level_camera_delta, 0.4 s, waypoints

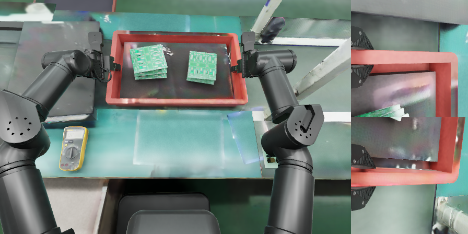R 354 810 554, 11 87 47, 99 -14 3, 30. L -252 810 540, -1 89 46, 100 0 2, 25. Camera 869, 5 94 35, 100 -5 0

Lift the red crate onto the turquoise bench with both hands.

R472407397500501499470 L468405404500500501475
